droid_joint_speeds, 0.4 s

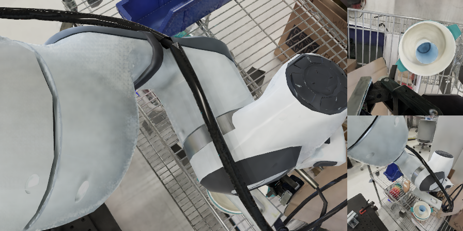R joints -15 27 3 -113 -5 139 -20, 599 -135 152, -2 -2 -100, -19 98 -2, 88. Camera 399 -193 825, 19 31 -93, 85 -53 0

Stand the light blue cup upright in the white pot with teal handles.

[0.01, 0.00, 0.00, -0.01, 0.01, 0.00, 0.00, 0.00]
